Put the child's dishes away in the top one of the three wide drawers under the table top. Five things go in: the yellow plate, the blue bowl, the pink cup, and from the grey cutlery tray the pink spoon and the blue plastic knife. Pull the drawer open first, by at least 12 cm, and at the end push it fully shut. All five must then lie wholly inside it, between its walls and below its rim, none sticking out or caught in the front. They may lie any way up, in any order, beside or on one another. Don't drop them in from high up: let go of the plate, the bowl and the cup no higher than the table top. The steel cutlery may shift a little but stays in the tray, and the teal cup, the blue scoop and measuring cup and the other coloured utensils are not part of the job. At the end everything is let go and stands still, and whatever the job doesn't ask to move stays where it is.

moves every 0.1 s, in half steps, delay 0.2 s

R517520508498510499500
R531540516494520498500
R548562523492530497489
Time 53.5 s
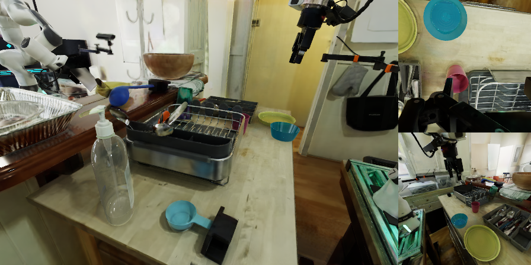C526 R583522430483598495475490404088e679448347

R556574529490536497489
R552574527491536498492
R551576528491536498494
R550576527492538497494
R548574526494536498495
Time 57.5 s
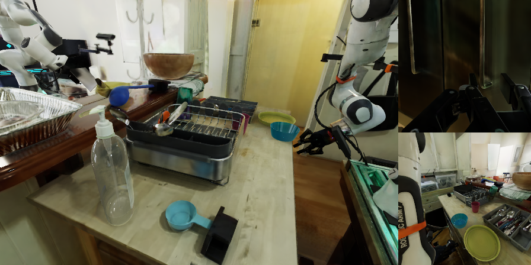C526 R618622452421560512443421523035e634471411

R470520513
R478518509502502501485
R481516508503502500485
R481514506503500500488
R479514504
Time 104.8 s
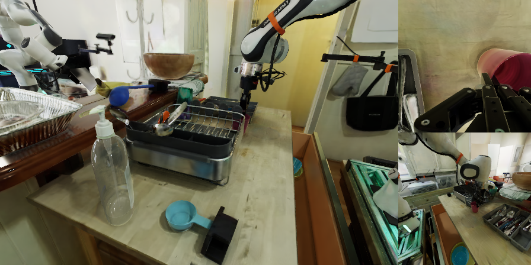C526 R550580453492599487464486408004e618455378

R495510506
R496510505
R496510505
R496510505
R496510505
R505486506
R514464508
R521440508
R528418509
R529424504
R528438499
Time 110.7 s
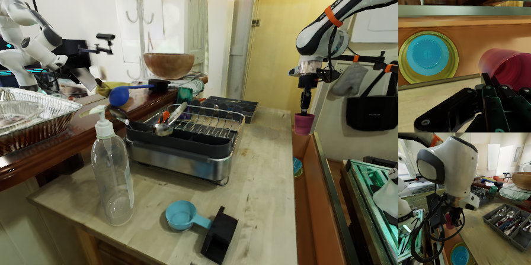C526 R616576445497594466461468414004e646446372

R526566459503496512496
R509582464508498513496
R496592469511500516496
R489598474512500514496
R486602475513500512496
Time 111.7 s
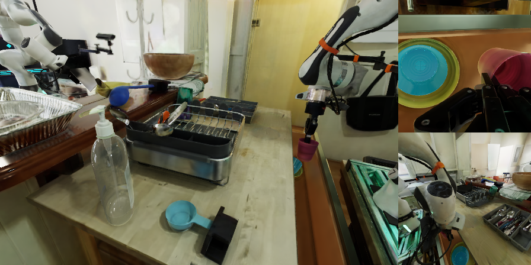C526 R620605435488595472465470411004e636450380

R498588486514500501496
R501590488514500501496
R506572492512500501496
R508570496510498500496
R506562505510500500496
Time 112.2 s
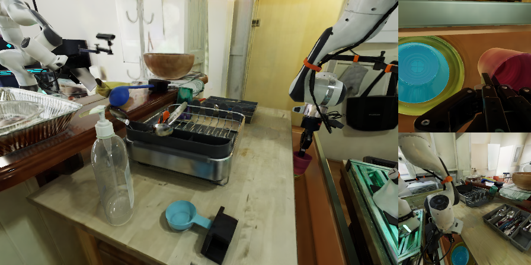C526 R617618433487597479465475410004e626456387

R503558510512500501496
R503548510510500500496
R504542508507500500496
R504534508507500500496
R504528508507500500496
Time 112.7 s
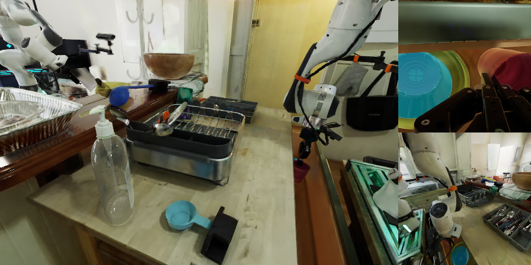C526 R617630432487598482465479409004e619463394

R505526506507500500496
R504524505506500499496
R505524504
R505522504506500499496
R505516504506500499532
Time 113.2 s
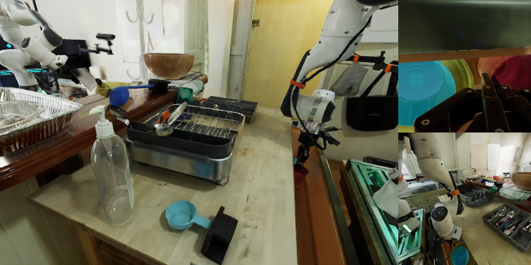C526 R617634432487598484466480408004e617467398

R505510504506500499532
R505506504504502501530
R505502504504502501521
R506502502504502501512
R506500502
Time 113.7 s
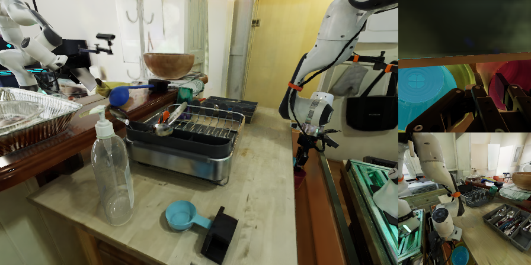C526 R617636432487598484466481408028e617469399

R506500499
R504500498
hold
R502498497
R501498496
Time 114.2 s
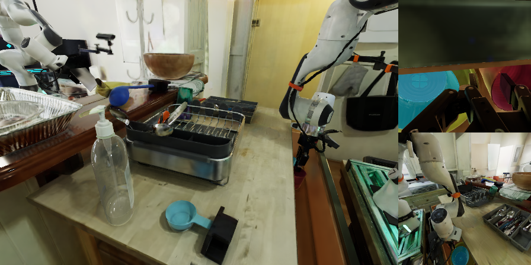C526 R617636433486598486465482408036e618469400

R501498496
R501498496
R501498496
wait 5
R500468500498498499500
R502438501497498500500
R503392500494496501500
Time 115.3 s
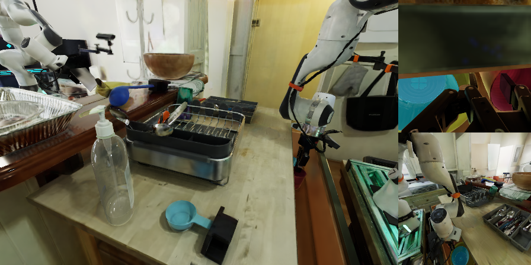C526 R617636433487598486465482408036e619467398

R499354494492498504500
R495330486490500507500
R494318478487502510500
R484320481488502509477
R478324489491504508477
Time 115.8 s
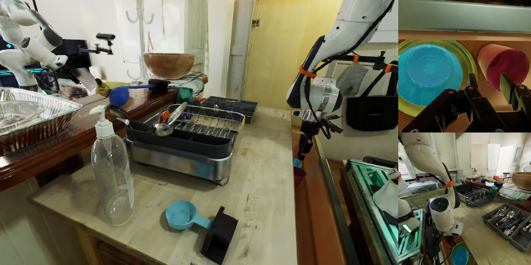C526 R619619437491598484469482406036e626457388

R461334508495506506480
R452344524498506503490
R448380539
R449414555500506497500
R451442563499504494500
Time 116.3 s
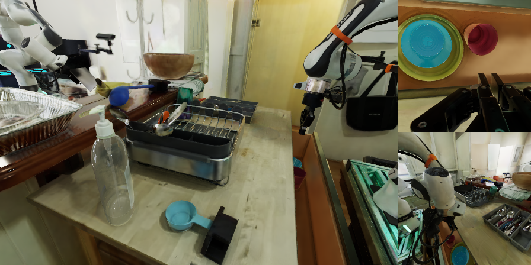C526 R612590439486598483470480407012e648445370

R469468549497504490500
R467484555498504489500
R461496563497504488500
R452500574498504489500
R461504563496504489500
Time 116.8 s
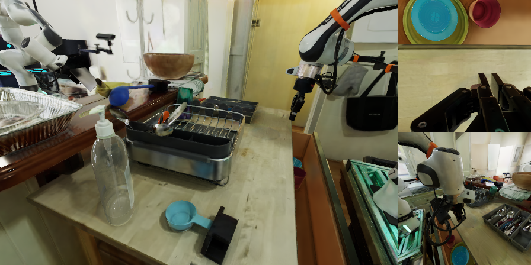C526 R602579449485598487470483406012e648445369

R457508565496504489500
R453508570497504490500
R444504578498506489500
R458504563497506490500
R455506566497506490500
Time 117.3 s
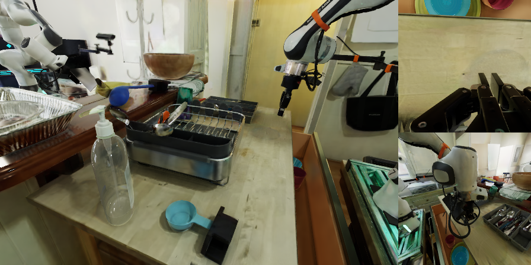C526 R592579460486599490469486406012e638448375

R453506570497504490500
R444506578497504490500
R456506562497504490500
R454510565497506490500
R453510570497506490500
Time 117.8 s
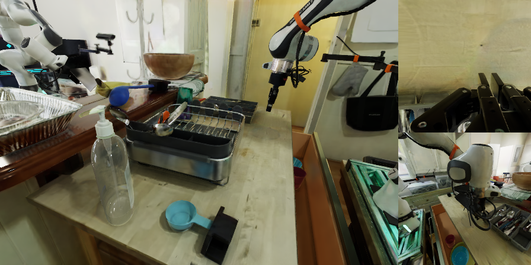C526 R582578471488599493468489406012e629452381

R444508578499506492500
R458508563497504490500
R455510566497504490500
R455512571497506490500
R447510581499506492500
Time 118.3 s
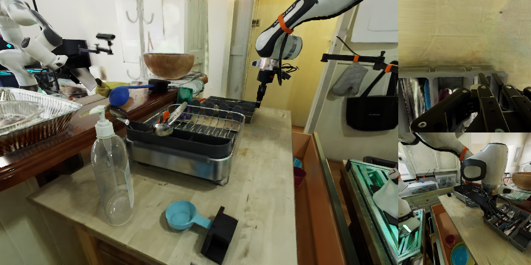C526 R573577481490599495468492406012e621457386

R461512566496506492500
R457514568497504490500
R455514571497506490500
R446512579499506492500
R459514564499504492500
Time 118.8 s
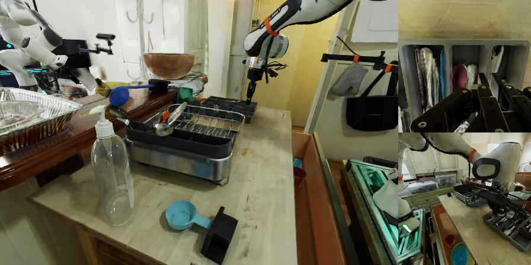C526 R562577492491600498467495406012e613465392

R457516568499504492500
R458516566497504490500
R458514566496506492500
R462516561498506493500
R474518548498506493500
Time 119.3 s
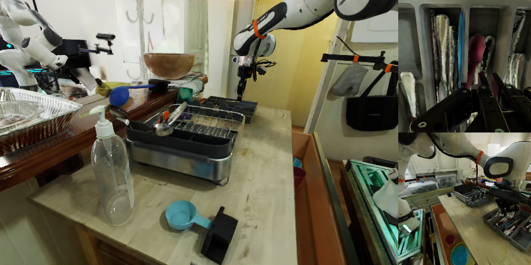C526 R552576503493600501466498406012e608474398

R480520540496504492500
R485518534496504492500
R487516530496504492500
R490516527496504492500
R493518522495504494500
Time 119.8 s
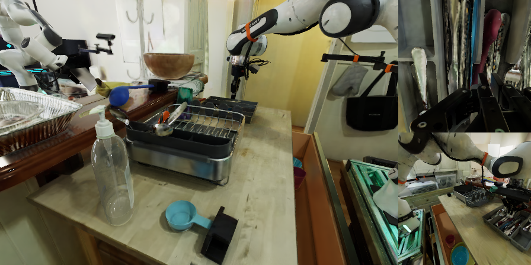C526 R547576510493600503466500406012e605482403

R496518522495504494500
R497518520495504494500
R498518519495504494500
R500518513495504494500
R504520508495504494500
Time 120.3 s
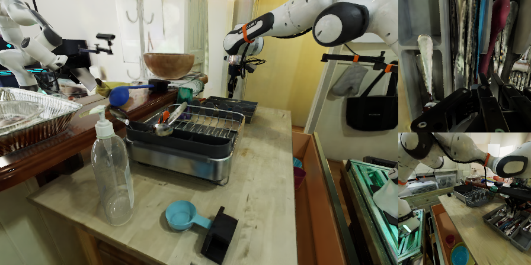C526 R544575513494600503466501406012e604487406

R508520503495504494500
R510518500495504494500
R511518498495504494500
R511518498495504494500
R510516500495504494500
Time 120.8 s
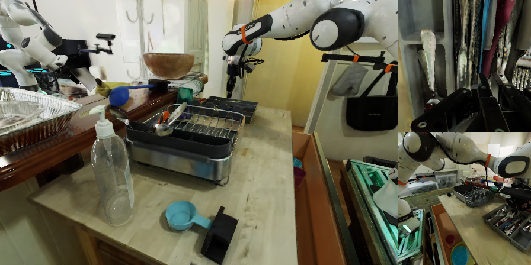C526 R543576514494600503466501406012e604490408

R508512503496502495500
R505506504
hold
hold
R501496498
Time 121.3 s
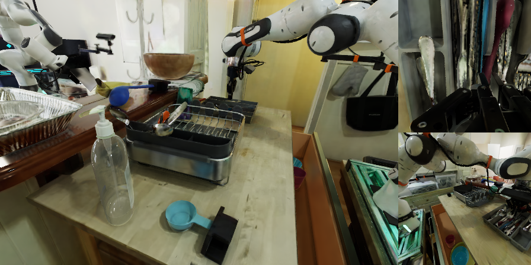C526 R544578515496600501464499407012e603493409

R502496497
R502498497
R502498497
hold
hold
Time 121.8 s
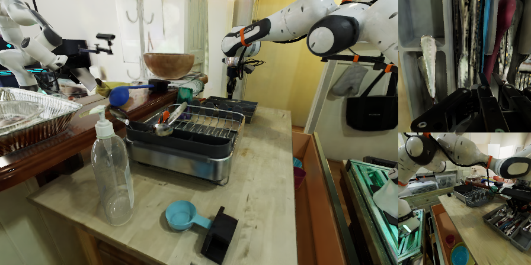C526 R544578515497600501464500407012e603493409

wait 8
R500522497
R497544498
R497544498
R494550505
R492552514
R491552518506498502500
R490550520508498503500
R492544521508498503500
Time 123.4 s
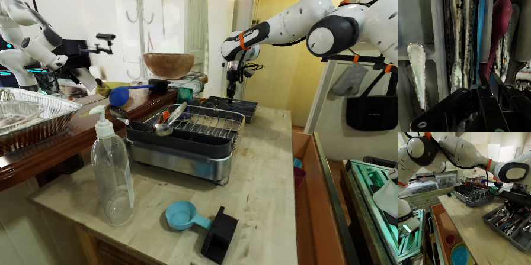C526 R544585512498600498464497407012e603494409

R492540521508500503500
R493536520506498502500
R493528520506498502500
R492528521506498502500
R490530523506498505500
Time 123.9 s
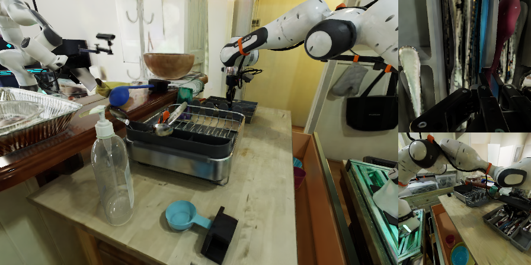C526 R544589512498600498464498407012e602496410

R490528523506500505500
R490524523506500505500
R492520521508498503500
R490520520506498502500
R491520518506498502500
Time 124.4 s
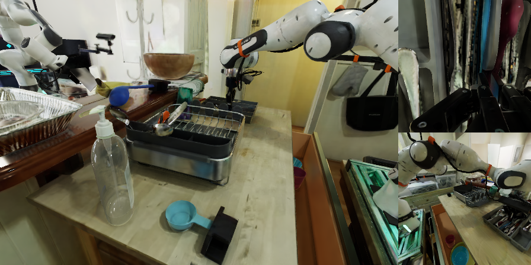C526 R544591512498600498464498407012e602497410

R494518515
R493518512
R496516509
R495510506
R496504505
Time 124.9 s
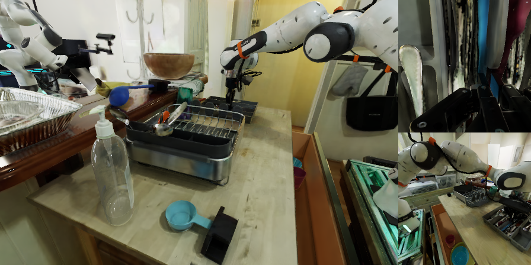C526 R544593514497600501464500407012e602497410

R496504505
R499504504
R499502504
hold
R503500502
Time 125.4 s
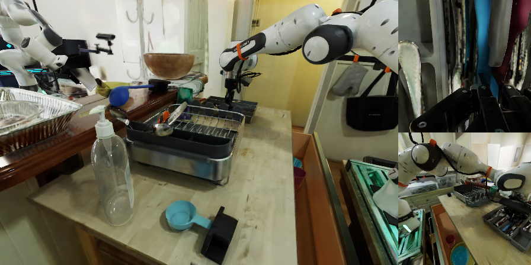C526 R543594514497600501465500406012e602499411

R504498501
R506498502
R506498502
R504484501
R504470501
R504452501500500500506
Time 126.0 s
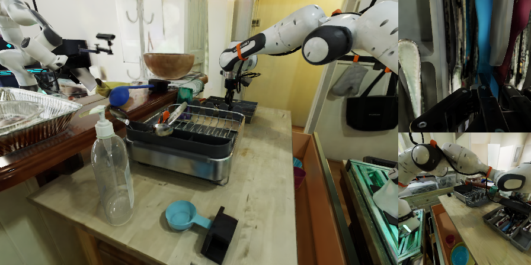C526 R543594514496600501465500406012e602499411

R504434501500500500506
R504418498497500500513
R503406492496500499509
R504422488496500499507
R505442486
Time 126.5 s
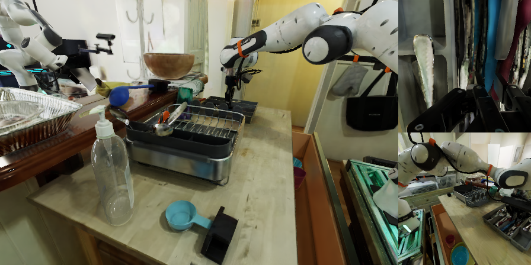C526 R543588517496600503465501406024e602499411

R508464483
R508476483
R508478483
R508478483
R506478485
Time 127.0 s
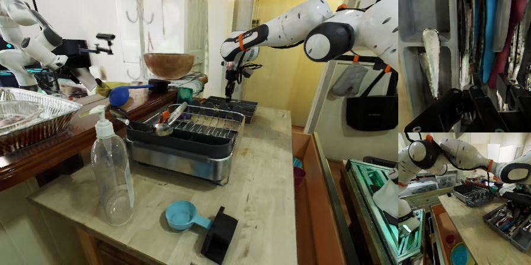C526 R543583517495600503465501406028e603497411

R504480488
R503488490
R502498491
R500504493
R499508494
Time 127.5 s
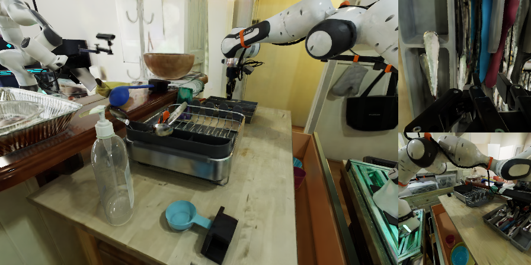C526 R543579516496600502466500406028e604495411

R498506496
hold
hold
R498498503
R499498504
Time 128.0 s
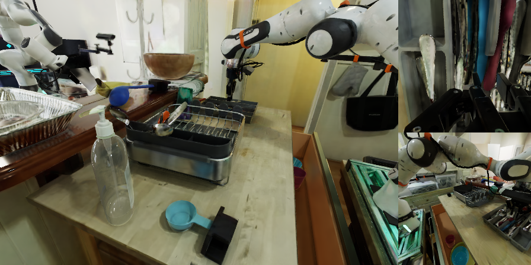C526 R544580515497600500465499406028e603495410

R499500504
R499500504
R498502506
R498502503
hold
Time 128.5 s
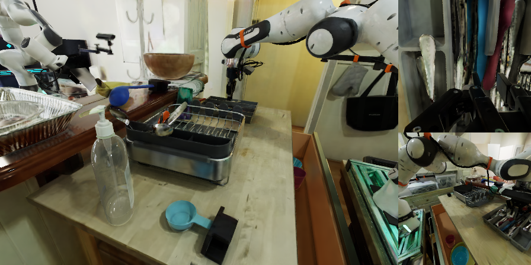C526 R544580515497600501465500406028e604494410

hold
hold
hold
R490514493500506500491
R484526485500512500491
R484526485500512500494
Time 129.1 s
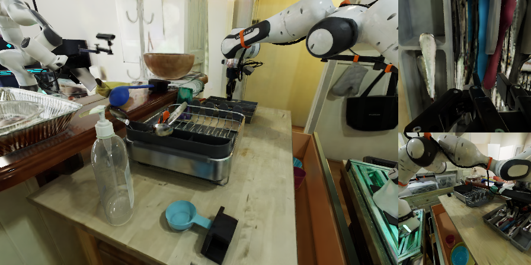C526 R543580515496600501465500406027e603494410

R482530484500512500493
R484530485500512500493
R486526489500510500493
R489526492500508500500
R491526496
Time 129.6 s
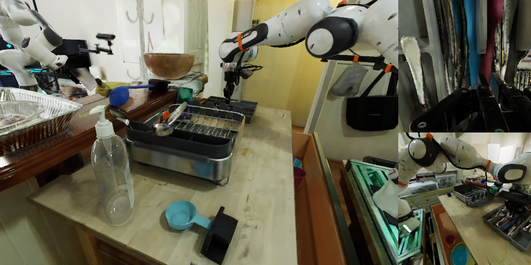C526 R540585512497600501457500410011e602494409

R491526498
R492526501
R492526504
R492528504
R492524504
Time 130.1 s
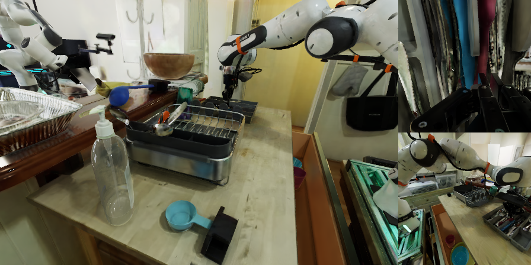C526 R540588510497600501456500410011e601495408

R494520505
R494514505
R492510507
R492508507
R492508507
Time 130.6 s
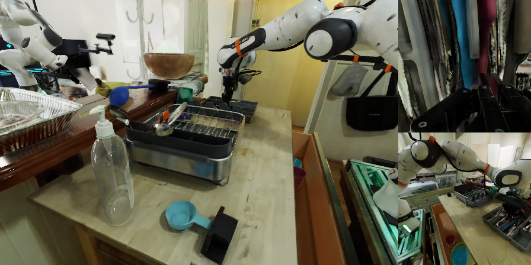C526 R539590510497600501456500410011e601495408

R492506507
R495504506
R497500508
R500498507
R501498506
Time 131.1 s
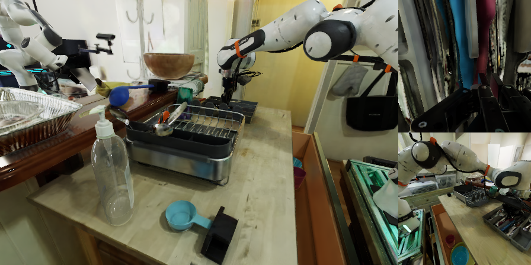C526 R538591510496600501455499411011e600496408

R503498502
hold
hold
hold
hold
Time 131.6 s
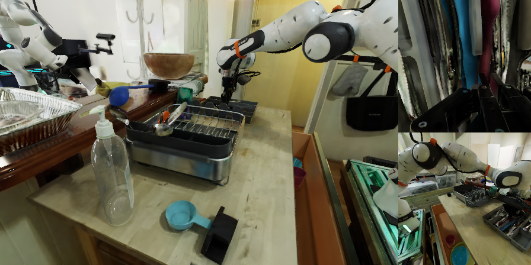C526 R538591511496600502455500411011e600497409

R501500496
R501500496
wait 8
R500502500
R500508500
R500512500
R499516502
R499518502
R498518503499498502500
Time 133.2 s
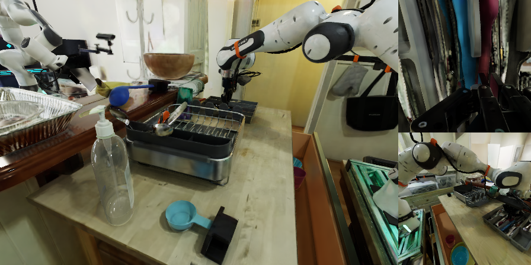C526 R539592511497600501455500411011e600497409

R496518505
R496520505
R498520506
R498520506
R498520506
R498520506
R498520506
R499520504
R499520504
R499520504
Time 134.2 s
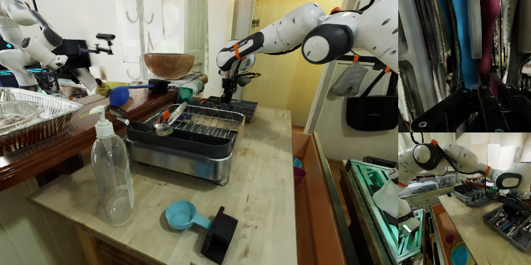C526 R539593511497600501456499410011e600498409

R499512504500494500500
R499506504500490500500
R499500504500486500500
R500494507500486500500
R500498507500490500500
R501502506500492500500
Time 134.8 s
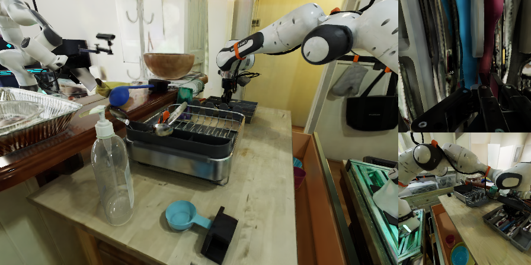C526 R538593511497600501460499408011e600499409

R501506506
R499510504
R499510504
R498512503
R498506503
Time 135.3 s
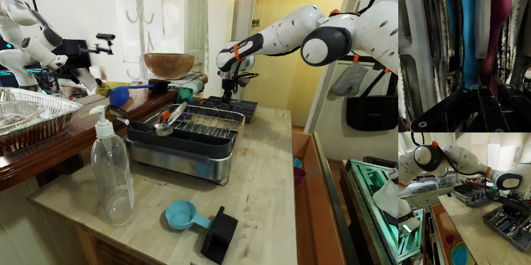C526 R539595511497600500462499407012e600500410

R496504505
R496504505
R496504505
R496504505
R498504503
R498504503
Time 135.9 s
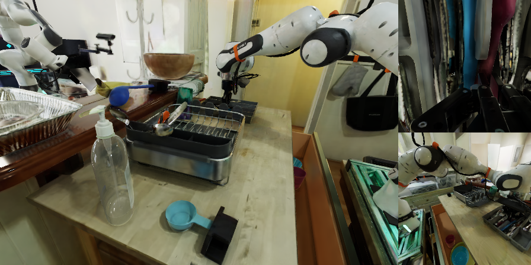C526 R539595511497600500463499407012e600500410

R498502503
R499502504
R500502503
hold
hold
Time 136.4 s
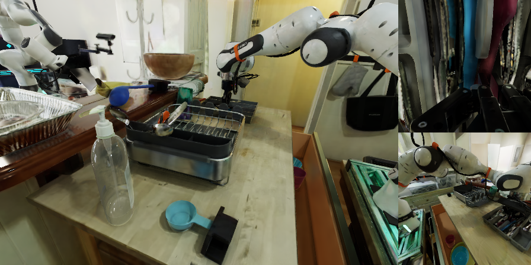C526 R538595511497600500463499407012e600501410

R504502501501508498500
R508502499501514498500
R514500498500520497500
R518500496499522494500
R522502494499524494506
R526502492499524492506
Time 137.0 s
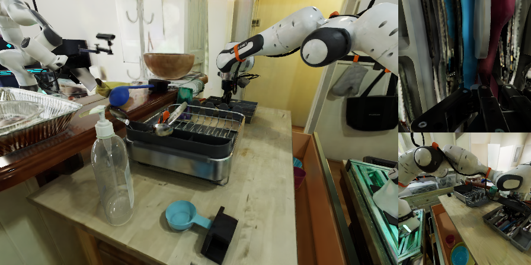C526 R538595511497600500459499409012e600501410

R527502490497524490500
R525498486497524490500
R522498487497518490500
R522502487498512493500
R522504487498510493500
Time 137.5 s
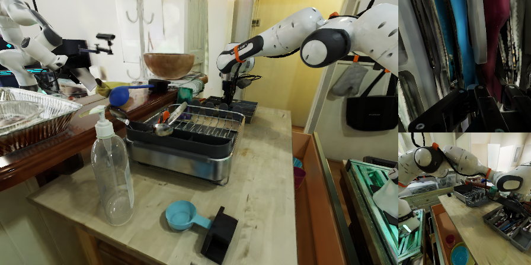C526 R540596512498600500450499413018e600501411

R522506487498508493500
R524510488498508493500
R524512488498508493500
R524514488498506493500
R524514488498506493500
R524516488498506493505
R524518488498506493505
R523518490498506493500
